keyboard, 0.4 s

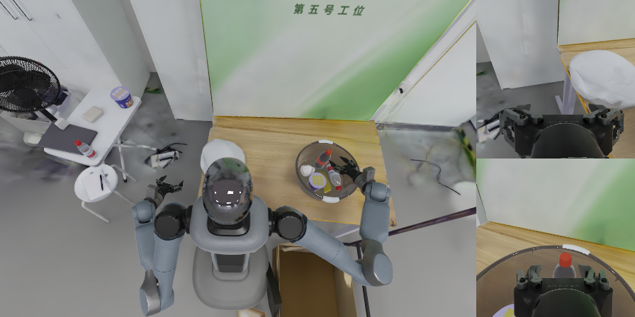R 558 1083 574, -30 47 83, 94 -1 34, 69. L -339 1167 489, 25 57 79, 96 -2 -29, 103. Camera 1310, 1 88 47, 100 -2 0

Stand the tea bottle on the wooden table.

R> d8 f6 w8 x2
